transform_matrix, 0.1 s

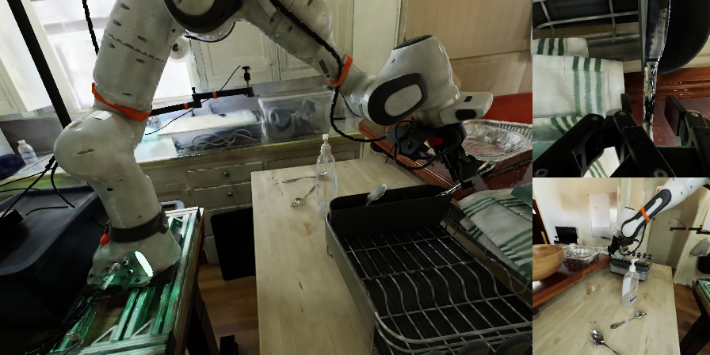R 777 -62 188, 43 -9 -90, 18 98 -1, 35. Camera 288 -562 514, 5 90 -44, 99 -11 -10
matrix: -0.887 0.180 0.425 0.777 0.157 0.984 -0.089 -0.062 -0.435 -0.012 -0.901 0.188; gripper: 0.035

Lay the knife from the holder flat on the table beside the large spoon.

matrix: -0.878 0.185 0.442 0.784 0.164 0.983 -0.085 -0.061 -0.450 -0.002 -0.893 0.187
